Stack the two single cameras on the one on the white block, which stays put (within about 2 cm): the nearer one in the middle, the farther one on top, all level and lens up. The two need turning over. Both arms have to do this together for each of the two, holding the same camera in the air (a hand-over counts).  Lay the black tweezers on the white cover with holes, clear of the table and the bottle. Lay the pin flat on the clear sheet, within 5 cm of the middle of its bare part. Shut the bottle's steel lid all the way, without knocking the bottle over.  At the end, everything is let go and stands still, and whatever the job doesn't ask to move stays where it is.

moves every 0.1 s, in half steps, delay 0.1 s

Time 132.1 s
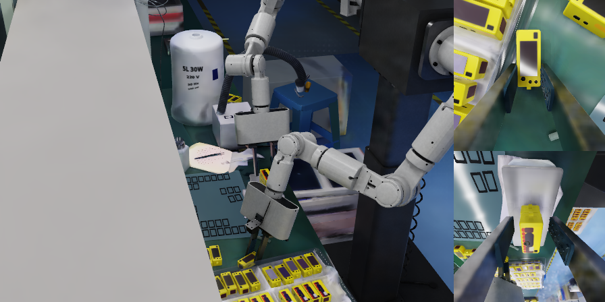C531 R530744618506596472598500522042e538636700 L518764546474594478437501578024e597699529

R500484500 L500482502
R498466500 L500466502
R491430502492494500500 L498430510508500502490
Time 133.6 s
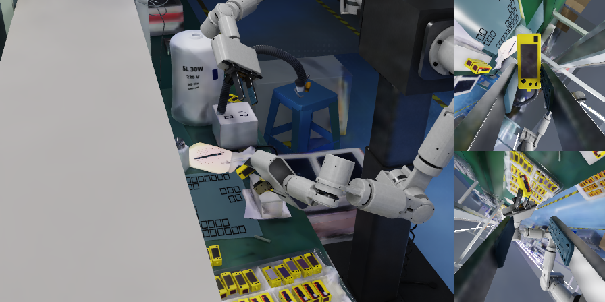C531 R517681612520550416570552548042e530641741 L518707575457521588442419491024e612709528

R501502496 L516414569585520494490
L524412569575522492490
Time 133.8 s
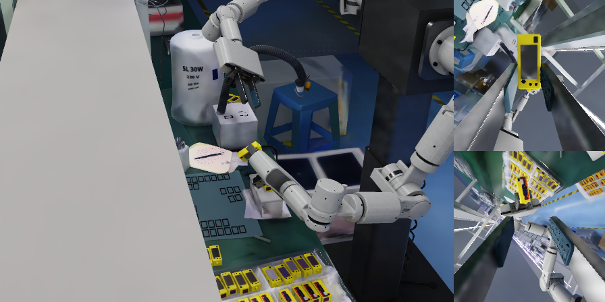C531 R518682610521549416570553548042e530642740 L519698582463492592438428469024e611709534

L530414572567526492490
L524440550542518497490
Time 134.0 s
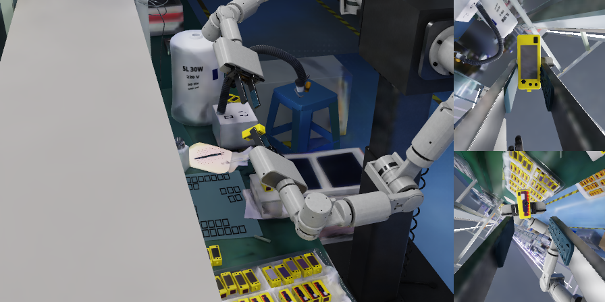C531 R518682610521549416570552548042e530642740 L522689590470467590433440456024e609708540

L518462532523510497490e508506512
L509484514509504498490e509508496
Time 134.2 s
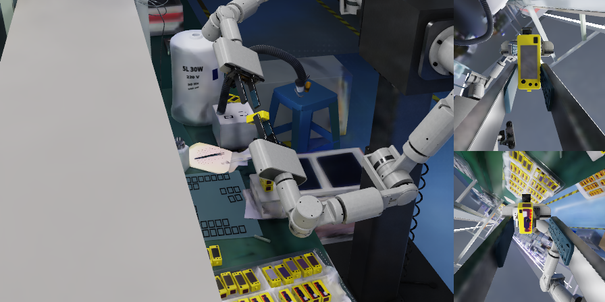C531 R518682610521549416570552548042e530642740 L524683595475456586430447453024e608707544

L503500505
hold
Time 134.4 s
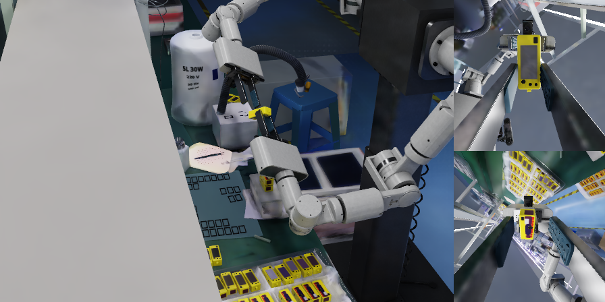C531 R518682610521549416570552548042e530642740 L525682596476454585429449452024e609708543

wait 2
R503502486
R505504475500502498500
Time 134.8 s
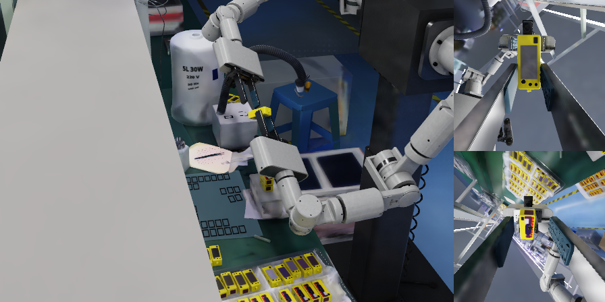C531 R517682610520550416570552548042e530642739 L525682596476454585429449452024e609708543

R508512461501502496500
R512520452501502496500
